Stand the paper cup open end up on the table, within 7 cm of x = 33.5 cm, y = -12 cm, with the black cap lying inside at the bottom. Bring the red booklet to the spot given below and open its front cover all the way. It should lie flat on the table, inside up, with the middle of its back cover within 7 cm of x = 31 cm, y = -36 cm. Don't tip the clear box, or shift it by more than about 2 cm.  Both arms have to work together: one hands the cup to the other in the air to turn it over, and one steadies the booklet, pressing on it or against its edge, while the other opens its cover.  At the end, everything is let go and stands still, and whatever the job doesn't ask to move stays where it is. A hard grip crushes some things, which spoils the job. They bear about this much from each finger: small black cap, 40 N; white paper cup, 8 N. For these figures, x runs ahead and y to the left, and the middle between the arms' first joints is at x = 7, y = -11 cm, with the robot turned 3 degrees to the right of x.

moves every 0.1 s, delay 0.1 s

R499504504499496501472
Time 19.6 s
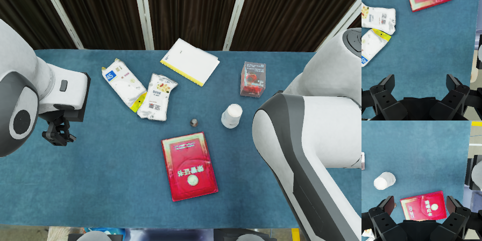C569 R563642295500600497501497400085e564554180 L441636300500600504497504400085e438555179

R498508509498491502472
R497514516497486504476
R497516519496483504485
R497517520496483505495
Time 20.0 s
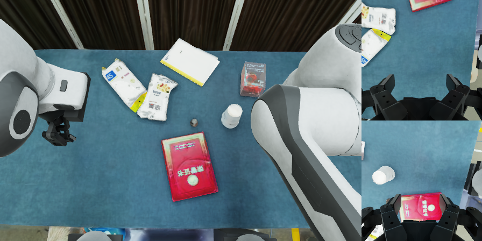C569 R562646299497600493518494402060e565551187 L441636300500600504497504400085e438555179

R496516520496483505500
R496516520496483505500
R496516519496482504500
R496517519496482504500
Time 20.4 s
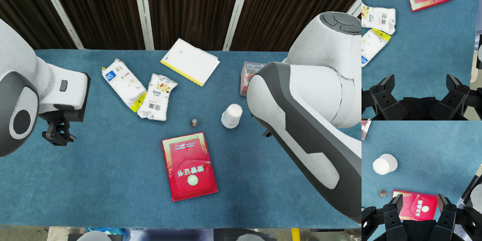C569 R561653307494599486544490411058e567547203 L441636300500600504497504400085e438555179

R496517519496483505500
R497517520496483505500
R497516520496483505500
R496516520496482504500
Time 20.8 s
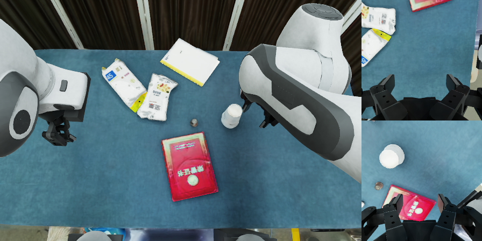C569 R559660315492597479567489426058e566547220 L441636300500600504497504400085e438555179

R496516519496482505500
R496516519496483505500
R497516519496483505500
R497516519496482504500
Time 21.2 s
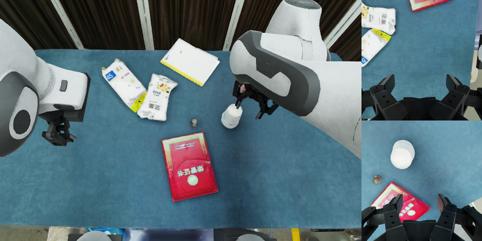C569 R557668322493596471585490448058e563549235 L441636300500600504497504400085e438555179

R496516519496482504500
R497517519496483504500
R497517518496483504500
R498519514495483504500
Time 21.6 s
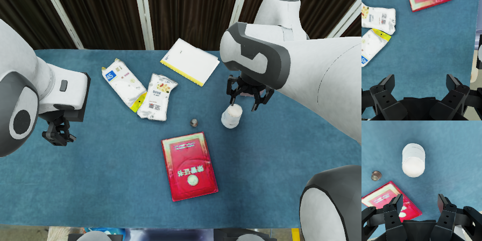C569 R556675330496593465596494473058e560554248 L441636300500600504497504400085e438555179

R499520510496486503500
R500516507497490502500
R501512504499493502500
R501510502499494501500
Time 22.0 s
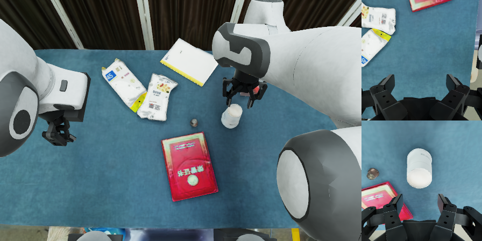C569 R555682334499591459600497492058e559559258 L441636300500600504497504400085e438555179

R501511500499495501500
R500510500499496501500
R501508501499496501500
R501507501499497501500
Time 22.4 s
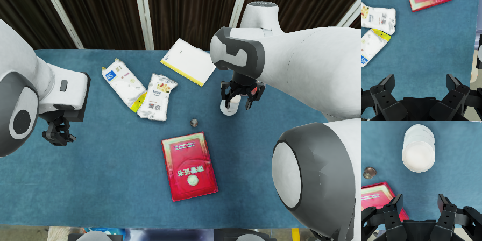C569 R555686333500591458600499499058e558561261 L441636300500600504497504400085e438555179

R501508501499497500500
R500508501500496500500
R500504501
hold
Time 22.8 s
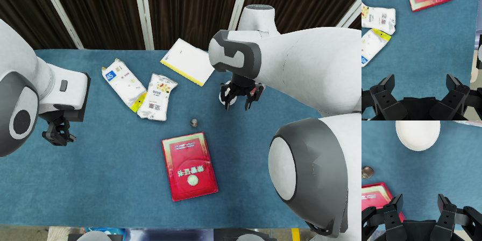C569 R555689334502591458600500503058e558562262 L441636300500600504497504400085e438555179

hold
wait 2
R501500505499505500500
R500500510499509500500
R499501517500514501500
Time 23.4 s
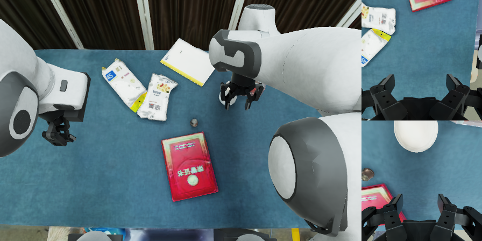C569 R555689336499590457600499497058e558563264 L441636300500600504497504400085e438555179

R497501520500518501500
R497500521500519501500
R498500522499518500500
R497501521499518500500
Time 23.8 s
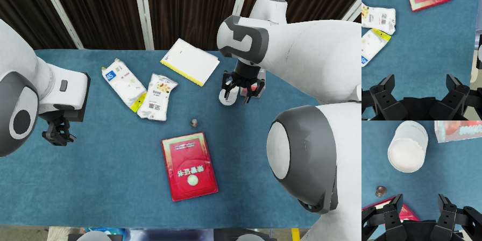C569 R555689343489591459596499473058e559566268 L441636300500600504497504400085e438555179

R497501521500518501500
R498501520500517501500
R499500517500514500500
R497501513500511500500
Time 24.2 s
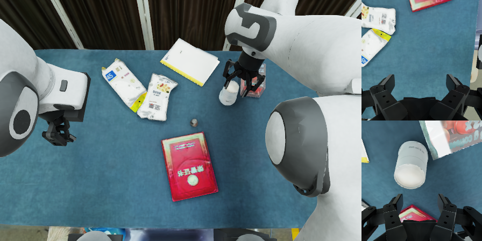C569 R554689351479591463586500449058e561569271 L441636300500600504497504400085e438555179

R497501507500506500500
R499501506500505501500
R499501507500506501500
R499501509500507500500
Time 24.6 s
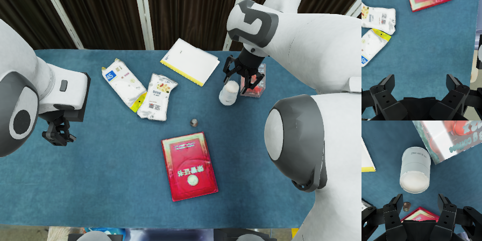C569 R553689355474590466579500439058e561571273 L441636300500600504497504400085e438555179

R499501508500507500500
R498501509500506500500
R499501507500505500500
R499501504
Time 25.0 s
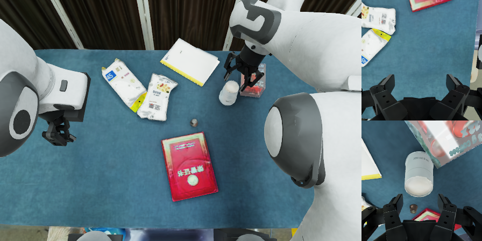C569 R553689358472591468574499433058e561571274 L441636300500600504497504400085e438555179

R498501501
hold
hold
hold
hold
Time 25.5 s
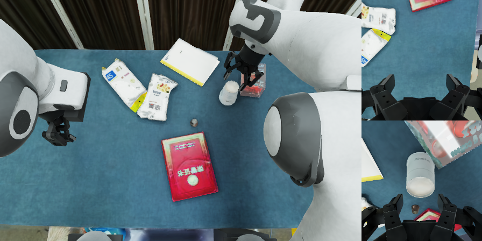C569 R553689358472591469573499432058e561572274 L441636300500600504497504400085e438555179

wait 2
R501506501
R501512500
R501518500
R500517500
R499514500
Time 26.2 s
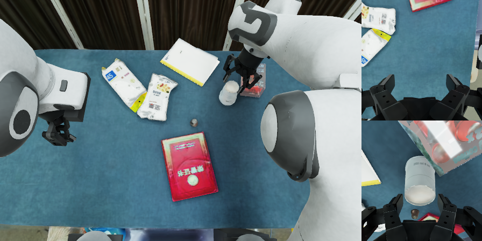C569 R553695358472591468573499432058e561574276 L441636300500600504497504400085e438555179

R499508500
R500507500
R500506500
R500508500
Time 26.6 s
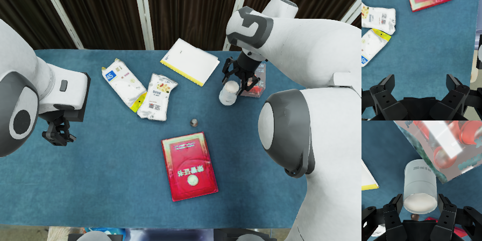C569 R553699358472591469573499432058e561576277 L441636300500600504497504400085e438555179

R500508500
R500504500
R500503501
R500505501
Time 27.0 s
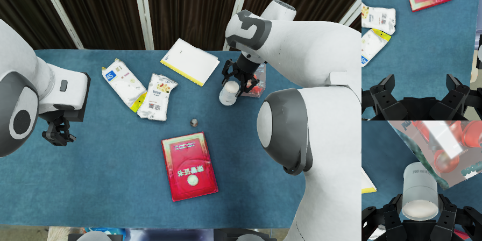C569 R553701358472591469573499432058e561577278 L441636300500600504497504400085e438555179

R499505500
R499504500
R499504500
R499503500
R499503500
R499503500
R499503500
R499503500
R499502500
R499502500
R500502500
R500502500
R499502500
R499502500
R500502500
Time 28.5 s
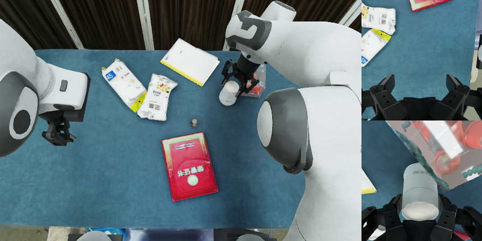C569 R553702358472591468573499432058e561577278 L441636300500600504497504400085e438555179

R500491500 L504502500500500496500
R499481500 L507503500500500492500
R497468496501499504500 L511506500500500486500
R495462491502499507500 L514508500500500483500
R492472485504498512500 L515508500500500482500
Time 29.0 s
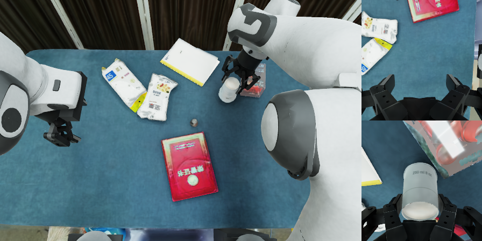C569 R552694358469590470574503433058e562574275 L445637300514599504498504400085e435555179

R489483481506496516500 L515508500499500482500
R486489480506496517500 L515507500499501482500
R487486482507497517500 L515508501500501482500
R486483482507496517500 L516508501500500482500
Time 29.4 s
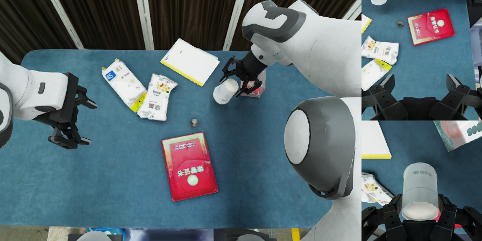C569 R547687351450583474574525438058e566567269 L451640300540592503499504400085e430555181

R486484480507496517500 L516508500500500482500
R487485480507496517500 L515507501500500482500
R486485481507496517500 L514507501500500483500
R486484481506496518500 L515507501500500483500
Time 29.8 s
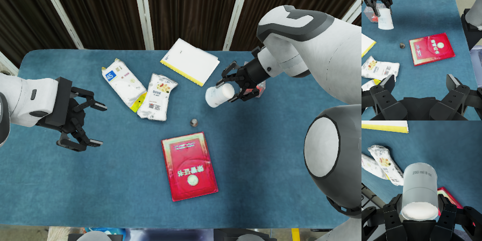C569 R541681344432570479568549446058e570563263 L458643299562578503500504400085e424554185

R487484481506496518500 L515507501500500482500
R487484481507496517500 L515507501500500482500
R487483481507496517500 L514507500499500482500
R486483481507496517500 L515506501500500482500
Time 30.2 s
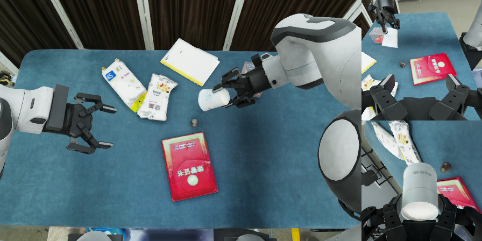C569 R536675336417552480555570455058e573561261 L464646299581559503501504400085e420552192

R487485482506496517500 L514506501500500482500
R487485481506496517500 L514507501500500482500
R486485481507496518500 L514507501500500482500
R487485482507496517500 L514507502500500482500
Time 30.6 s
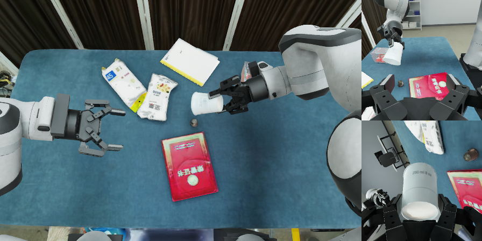C569 R530669328408531478537586466058e576562261 L470648299593536503502503400085e419550205

R488485482506496517500 L514506502500500482500
R488484482506496517500 L513506502500500482500
R488485482507496518500 L513507502500500483500
R488485481507496517500 L513507502500500483500
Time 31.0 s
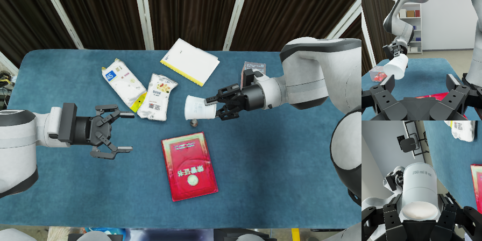C569 R524664320404509475515596476058e578564263 L476651299599510504503502400085e427549228

R488484482506496517500 L514507502500500482500
R487484482507496517500 L513507502500500482500
R488485482507496517500 L513508502500500482500
R489486481506495517500 L512505503500500482500
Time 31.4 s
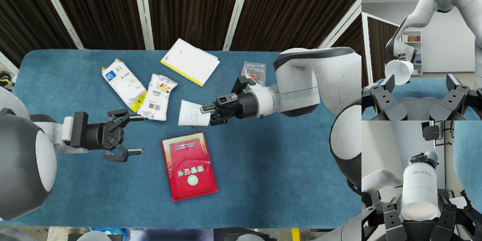C569 R519658313406487469491599486058e580567267 L482654299599484503504501400085e446558257

R489485481506495517500 L512505502500500482500e510537544
R489485482507495517500 L512505502500500483500e506536538
R490485482507495517500 L512503502500500482500
R491485482507495517500 L521497502500500488500
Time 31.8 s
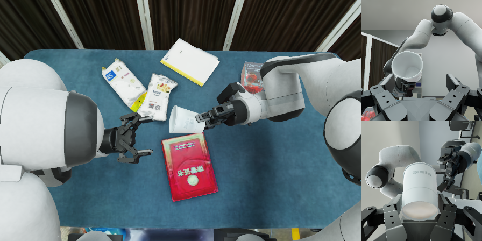C569 R513652305414467461467594494058e582572272 L487655299591459503504500400085e452572273

R491487482506496516500 L531493502500500494500
R495491488504497510500 L523490501
R500496495501498503500 L518489501
R504497500 L515491502
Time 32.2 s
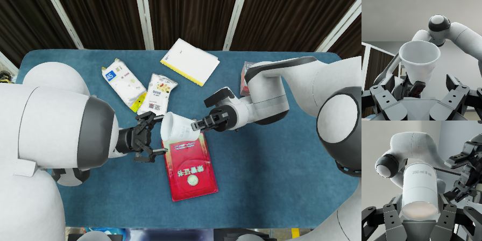C569 R509648299423455455450587498058e582577275 L497653299587451503503500400085e456574275

R503497500 L521488501
R501497498 L519490500
R501498498 L509495501
R501498499 L506496501
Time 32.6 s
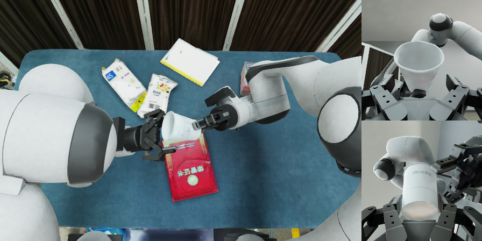C569 R510648299423455455451587498058e582576275 L504649300587451503503500400085e457570270

L507496501
L509495500
L508496500
L506496501
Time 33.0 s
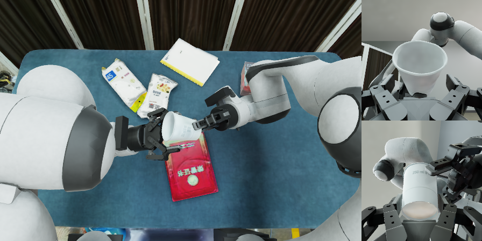C569 R510648299423455455451587497058e582576275 L507647300587451503504500400085e457568268

L506496501
L507496501
L505498500
L502499500e496499501
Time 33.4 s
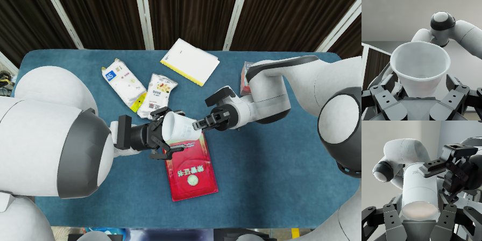C569 R510648299423455455451587497058e582576275 L510646300587451503504500400085e457567267

Le495500502
hold
hold
hold
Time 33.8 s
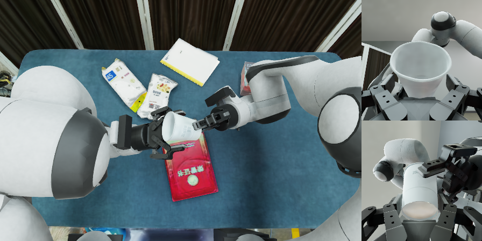C569 R510648299423455455451587497058e582576275 L510645300587451503504500400085e456566266

hold
hold
R501501500 L500498500500500499481
R502502500 L499496500500500499481
R504503500 L499497500500500500484
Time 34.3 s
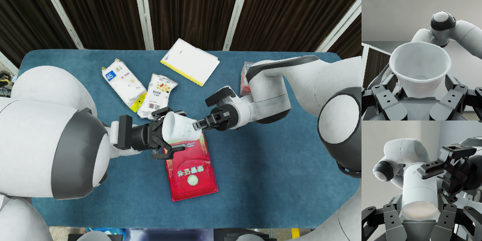C569 R510648299423455455451587497058e582576275 L510645300587451503504500400077e456566266

R505503500 L499499501500500500493
R506504501
R505504501
R505504501
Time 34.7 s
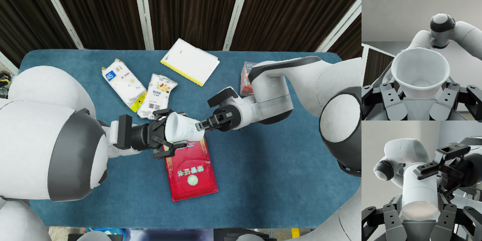C569 R512649299423455455451587497058e583577275 L510645300587451503504500400066e456566266

R504503500
R505503500
R506504500
R507505500
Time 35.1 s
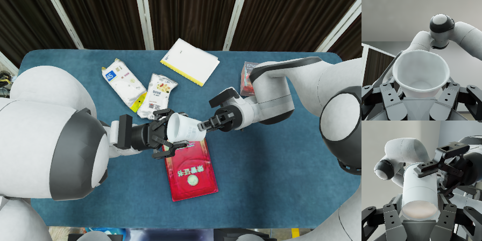C569 R514649299423455455451587497058e584577276 L510645300587451503503500400066e456566266

R507505500
R505503501
R504503501
R508506501
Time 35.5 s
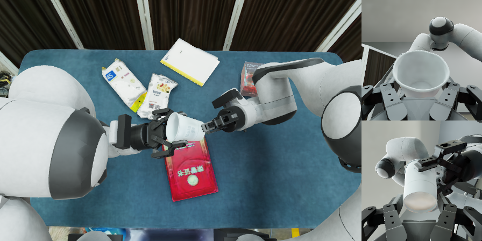C569 R516651299423455455451587497058e585579276 L509644300587450503504500400066e456566266

R511508500
R521513501
R528517501
R523517505497502496500 L498503499500500504500
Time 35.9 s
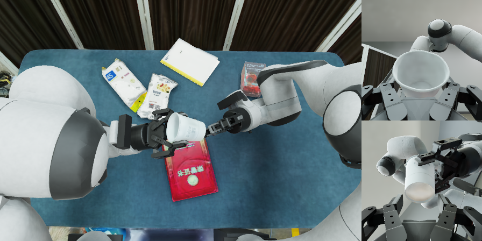C569 R523655299423455455451587497058e587581277 L510645300587450503504500400066e456566266

R513515508493504491500 L496507498500500508500
R501511510491505487500 L493510496500500514500
R498509511490506486500 L491511495499500516500
R497510511489507486500 L491513495499500517500
